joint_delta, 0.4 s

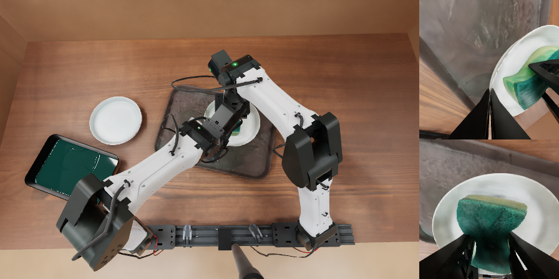R joints 30 126 109 -72 -2 31, 371 -28 88, -1 4 -100, -2 -100 -4, 46. L joints -42 96 64 -39 -3 -99, 280 10 93, 28 -19 -94, 79 -51 33, 3. Camera 61 32 794, 31 1 -95, -2 -100 -1

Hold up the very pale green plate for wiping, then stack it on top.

R498500490488495477495 L500500500500498501497
